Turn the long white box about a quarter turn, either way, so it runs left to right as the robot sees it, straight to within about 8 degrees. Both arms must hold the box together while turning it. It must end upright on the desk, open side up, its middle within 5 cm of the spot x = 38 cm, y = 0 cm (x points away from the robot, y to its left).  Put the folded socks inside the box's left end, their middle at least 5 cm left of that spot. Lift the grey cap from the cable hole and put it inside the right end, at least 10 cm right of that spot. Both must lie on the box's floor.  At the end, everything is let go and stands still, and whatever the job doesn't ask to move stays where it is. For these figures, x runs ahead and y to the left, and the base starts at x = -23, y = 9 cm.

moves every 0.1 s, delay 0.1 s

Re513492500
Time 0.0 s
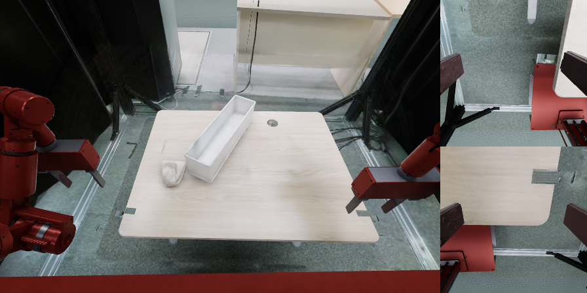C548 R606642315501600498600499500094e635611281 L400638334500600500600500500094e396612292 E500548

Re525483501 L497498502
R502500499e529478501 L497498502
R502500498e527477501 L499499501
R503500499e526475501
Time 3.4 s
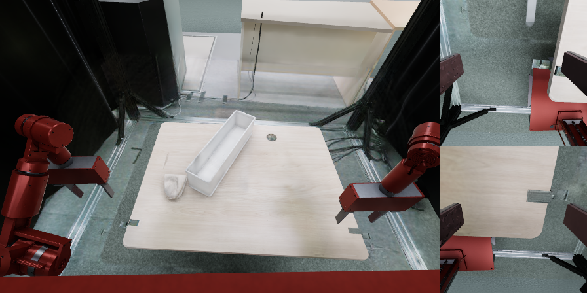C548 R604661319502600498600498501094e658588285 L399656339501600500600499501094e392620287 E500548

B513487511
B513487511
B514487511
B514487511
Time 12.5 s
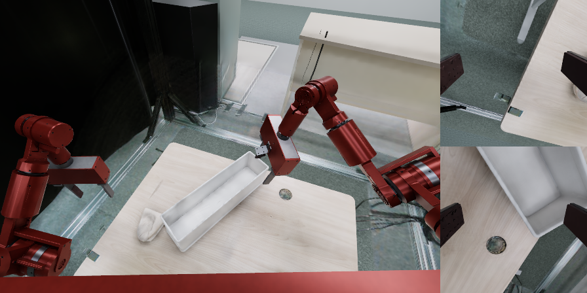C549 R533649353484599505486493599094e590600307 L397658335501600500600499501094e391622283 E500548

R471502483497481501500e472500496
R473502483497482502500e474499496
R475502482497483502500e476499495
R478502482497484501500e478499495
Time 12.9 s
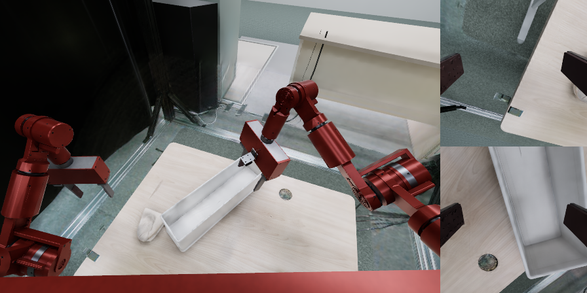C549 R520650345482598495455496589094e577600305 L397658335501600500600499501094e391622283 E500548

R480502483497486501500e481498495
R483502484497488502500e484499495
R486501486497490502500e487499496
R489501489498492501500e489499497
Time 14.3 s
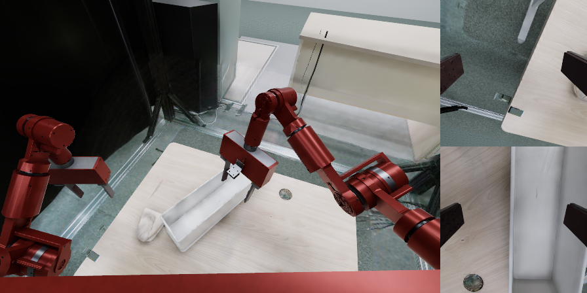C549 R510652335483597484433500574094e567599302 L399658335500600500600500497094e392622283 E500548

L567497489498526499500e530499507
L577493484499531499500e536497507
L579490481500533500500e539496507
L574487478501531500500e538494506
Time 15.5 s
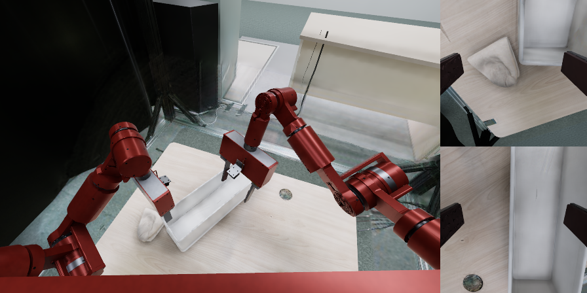C549 R510652335483597484433500574094e567599302 L453652321499600499568500426094e417619287 E500548

R502504501500501500482 L505503501501501500486
R504509502500502500482 L509507502501502500486
R504511502500502500493 L509509503500502500494
R503511501500502501480 L508510503500502500479e489495508
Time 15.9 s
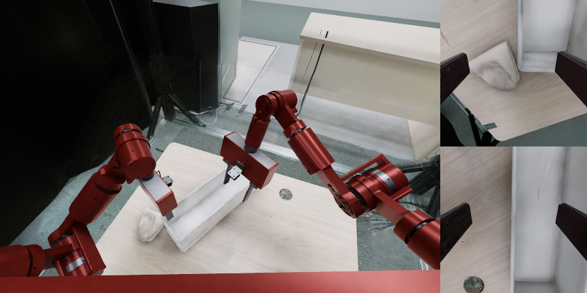C549 R510654335482597484433500575079e567600301 L455653322499600500567501425082e417619288 E500548

R503511501500502501480 L508510502500502500479e487495509
R503511501500501500492 L506511503500501501491
R502509501 L506509502
R500510501500500500485 L503510501500501500484
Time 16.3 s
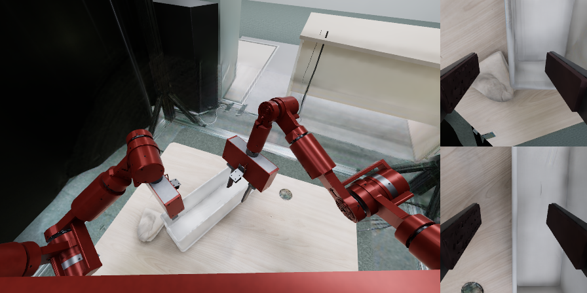C549 R511658336481597484435500576061e569603300 L459658322499600500565500424062e415618289 E500548

R500512500500501500485 L501513501500501500484
R500512500500501500493 L500513500500500500493e491501500
R500512500500500500488 L500512500500500500487e491501500
R500511500500500500489 L499512500500500500488
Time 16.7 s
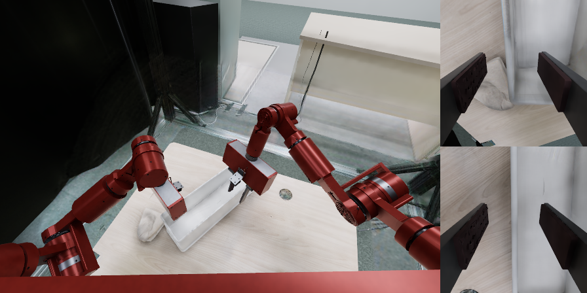C549 R511663336481597484435500576044e569604299 L460662323500600500564500423044e413619289 E500548

R500508500500500500495 L500509500500500500495
R500503500500500500462 L499504500500500500462
R500500500500500500462 L500501500500500500463
R500500500500500500479 L500500500500500500479
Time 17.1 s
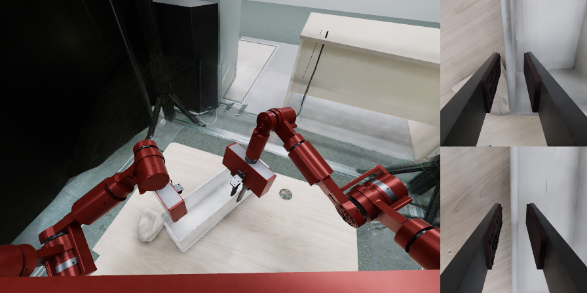C549 R511666336481597484435500576014e569605298 L459665323500600500564500423014e412620288 E500548

R500500500500500500495 L500500500500500500494
R500500500500500500495 L500500500500500500494
R500500500500500500495 L500500500500500500494
R500493500 L500493500
R500486500 L500486500
R501483499 L500482500
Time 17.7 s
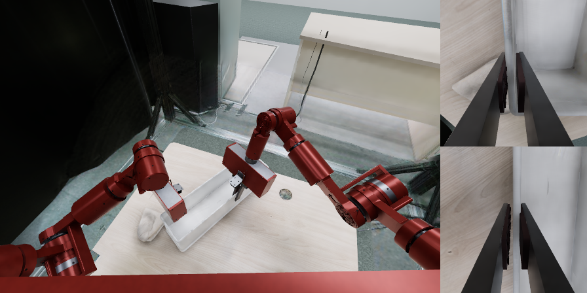C549 R511666336481597484435500576007e569605298 L459665323500600500565500424006e412620288 E500548

R501481501 L500481500
R500483501 L499483500
R500485500 L499485500
R500491500 L499492499
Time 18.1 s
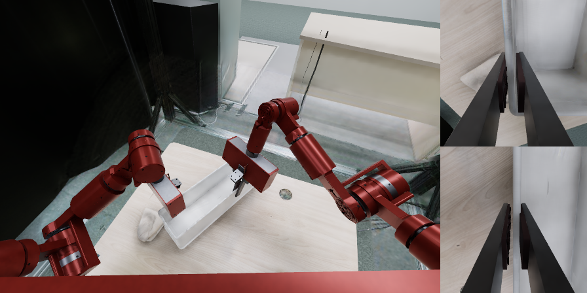C549 R511658335481597484435500576007e569603300 L459657323500600500565500424006e414617291 E500548

R501497500 L499498500e496497504
Le496497504
hold
hold
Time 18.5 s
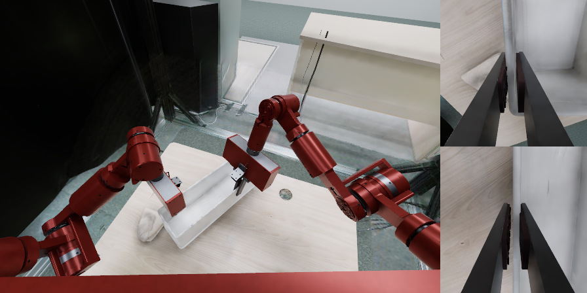C549 R512656335482597484435500576007e569603301 L459656323500600500565500424006e414616292 E500548

hold
R501499496500503500495 L499498501500504500494
R501498491500507500495 L499497502500507500494
R502498488500508500495 L500498503500508500494
R502498487500509500495 L500498504500509500494
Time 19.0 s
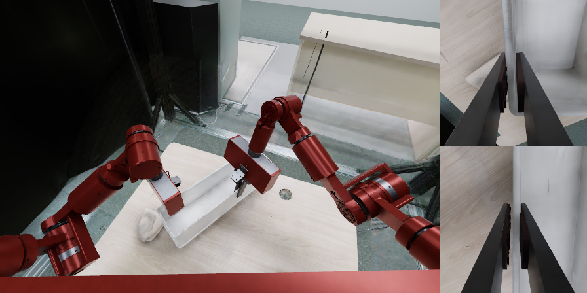C549 R512655333481597485439500579007e569605299 L459655323500600500560500420006e413615293 E500548

R502497486500509500495 L500497504500509500495
R502498489500507500494 L500497503500507500494
R501499489500507500495 L501498503500507500494
R501499487500509500495 L502498504500509500495
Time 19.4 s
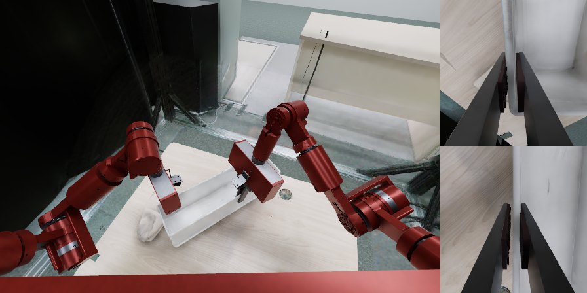C549 R513654328479597488449500586007e571610295 L459654325500600500550500413006e412613295 E500548

R501498486500510500495 L502498504500510500495
R501498488500508500494 L502498503500508500495
R501499488500508500494 L502498505500509500495
R501499487500510500494 L503499506500510500495
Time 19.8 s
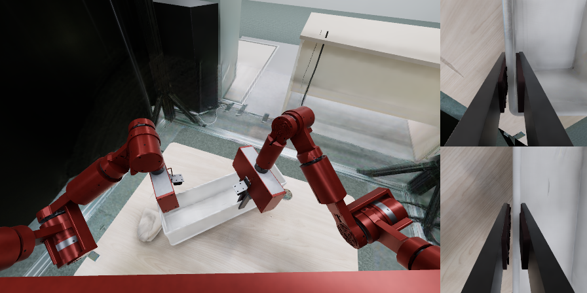C549 R513654322478597490461500592007e571615291 L460653327500600500539500408006e411611297 E500548

R500499486500511500495e505508492 L503499506500511500495
R500500491500507500494e507504498 L502499504500507500495
R500500491500506500494 L503499505500507500495
R500499488500509500494 L505499506500510500495
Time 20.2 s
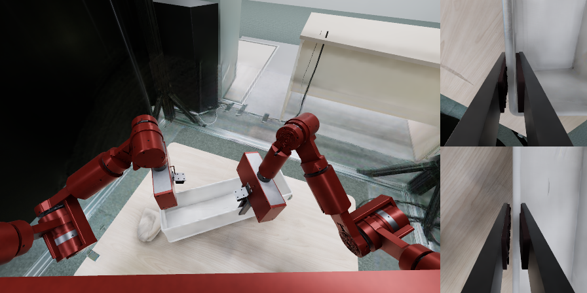C549 R514653318477597493473500596007e572618287 L461653329500600500526500403006e411609299 E500548

R500499486500511500494 L506499506500511501495
R500500491500507500494 L504499504500507501495
R500500491500507500494 L504499504500507500495
R500500488500509500494e504505494 L506500505500509500495
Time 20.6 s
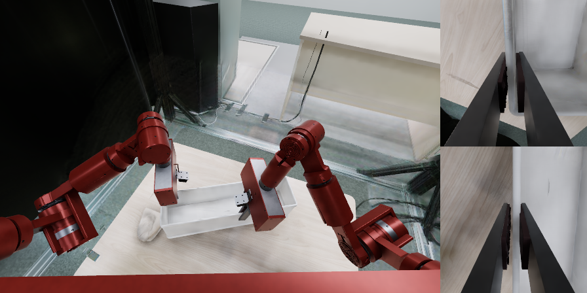C549 R514653313476597497486500599007e572621283 L463653331500600501514501401006e412606301 E500548

R500500487500511500494e505506494 L508500505500511500495
R501500491500506500494 L505499504500507500495
R500500491500507500494 L506499503500507500495e508499500
R500500488500510500494 L509500504500510500495e510497500
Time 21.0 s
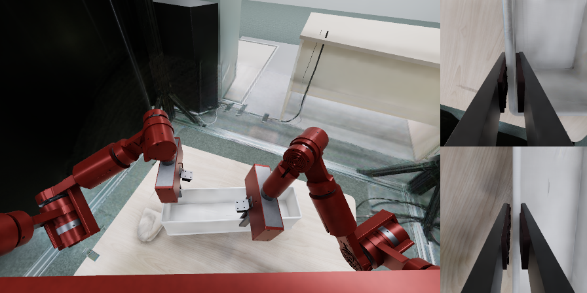C549 R514653309475597500498500600007e573623281 L466653333500600501501501400006e413604303 E500548

R499499486500511500494 L510500505500511500495
R499499492500506500494e503502498 L506499503500506500495
R499500492500507500494e504502499 L507499503500507500495
R500500488500510500494 L511500504500510500495
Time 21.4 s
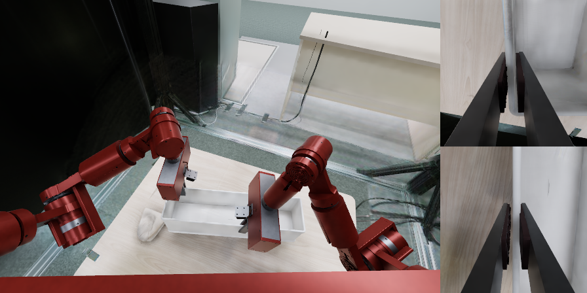C549 R513653305476597502510500599007e572625277 L469653334500600500490500401006e416602303 E500548

R500500487500511500494 L511500504500511501495
R499501488500511500494 L512500504500511500495
R499502488500511500494 L513501505500511500495
R499501491500509500494e502502497 L511501504500509500495e512496499
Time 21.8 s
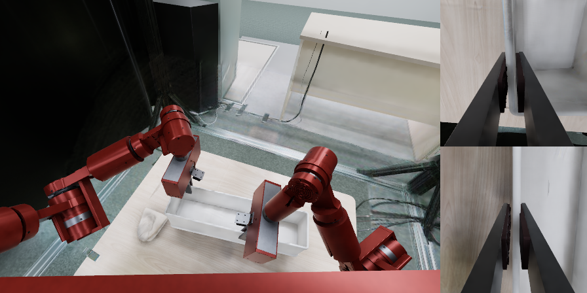C549 R513653300476597506525500597007e571627273 L474653336500600501475501403006e419599305 E500548

R499503494500506500494e506501501 L507503501500506500495e509501497
R500505495500503500494 L505505500500503500495
R501509496 L503509500
R501512498 L501512500
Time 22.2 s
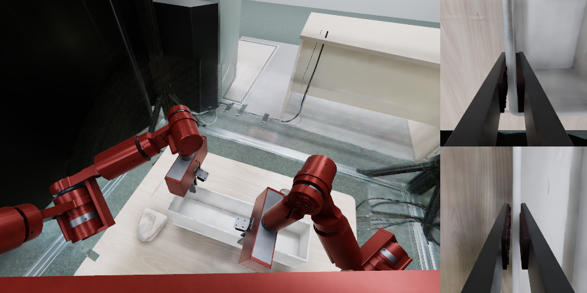C549 R513655297476597509535500594007e572628271 L477654337500600501465501406006e422598304 E500548

R500514500 L500514500
R500514500 L500514500
R501514499e512503500 L500513500
R500513499e512502501 L500513500e504509493
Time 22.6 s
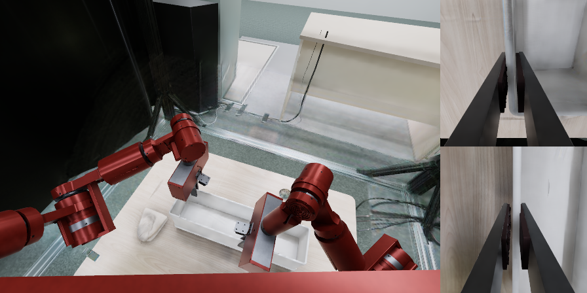C549 R513661297476597509535500594007e575630269 L477660337500600501464500407006e423600303 E500548

R501513499 L500513500e504509492
R501512500 L500512500
R500507500500501500524 L500507500500500500525
R500502499500500500524 L500502501500500500525
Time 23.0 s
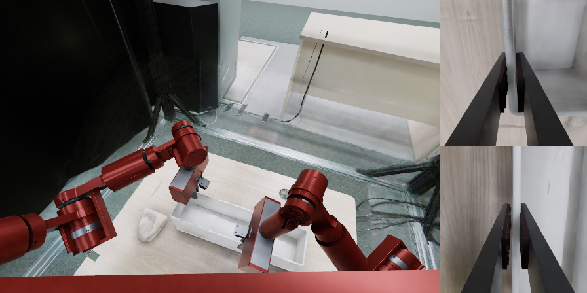C549 R513665297477597509535500594011e579631268 L477665337500600501464501407011e423603301 E500548

R500500499500499500514 L500500500500500500514
hold
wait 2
R500493500500500500507 L500493500500499500506
R500486500500500500507 L500487500500500500506
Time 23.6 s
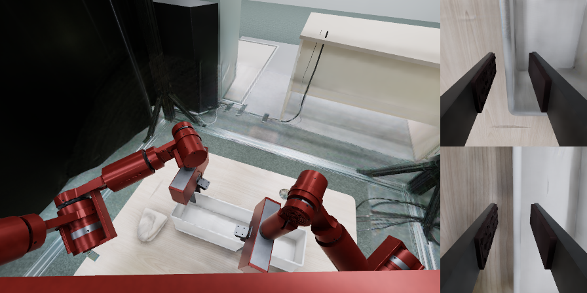C549 R513666297477597509536500593032e579631268 L477665337500600500464500407032e423603301 E500548

R501476502500500500518 L500478501500500500516
R502468503500500500516 L499471501500500500514
R508472511500500500519 L492472503501500500536
R514479517500500500515e507488525 L485477506501500500531
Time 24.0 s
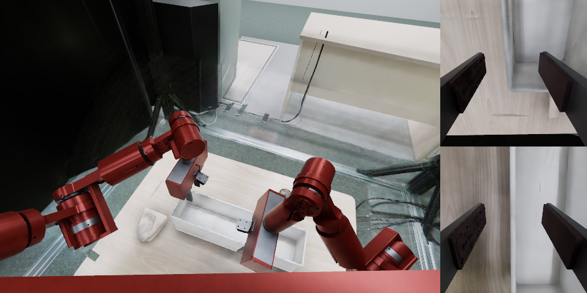C549 R514656298477597509536500593057e576628273 L476656337499600501463500407057e423600303 E500548

R513486515500500500511e510490521 L487484505500500500529
R509490511501500500506 L491489503500499500513
R504495505 L495495502
R501499501 L498499501
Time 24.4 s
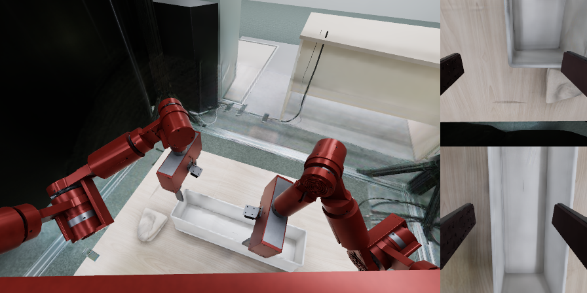C549 R518650303477597509536500593072e577625280 L472650338500600501464501407094e421598305 E500548

hold
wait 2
R502500506499503500500e500499502
R506501523498511500500e500497504
R513504545498522500500e500495507
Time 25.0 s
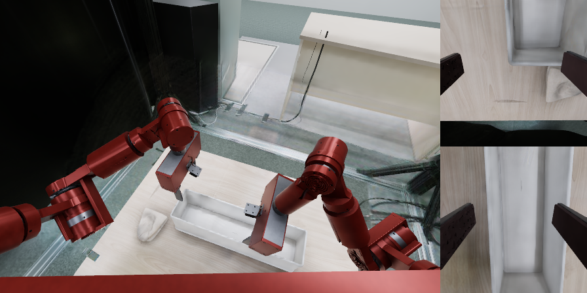C549 R519650304477597509537500593072e577625280 L472650339499600501464501407094e420598305 E500548

R523507560496531499500e500493509
R536511567495536498500e500491511
R546516566494538498500e501491512
R553521557492537496500e502490512
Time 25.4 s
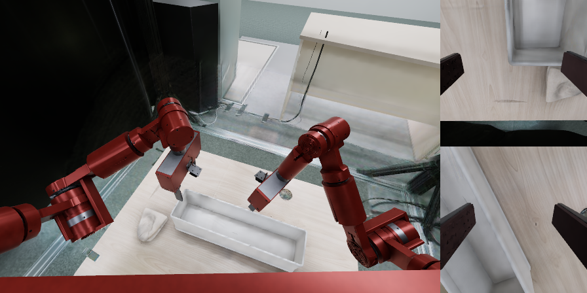C549 R531655331484598511577505564072e577621284 L472650339499600501464501407094e420598305 E500548

R556525545491534495500e502489513
R553525533492530495500e502490511
R546523520492524495500e502492509
R534518511494517496500e501493507
